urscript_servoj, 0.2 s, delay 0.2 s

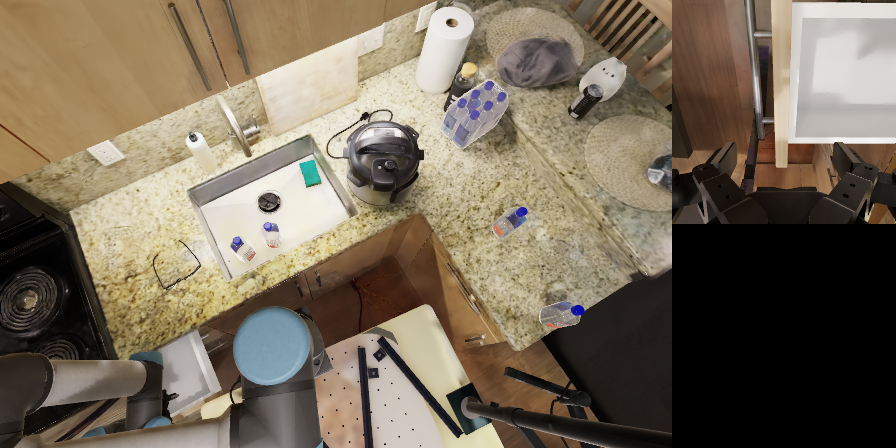R joints -106 -9 108 -170 -97 -20, 7 384 197, 3 -35 -93, 100 8 0, 85. Camera -81 -73 1458, 33 -15 -93, -41 -91 0
servoj([-1.8563, -0.1520, 1.8823, -2.9623, -1.6999, -0.3477])
rq_move(0)

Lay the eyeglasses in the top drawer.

servoj([-1.9329, -0.2918, 1.9801, -2.9298, -1.7262, -0.4217])
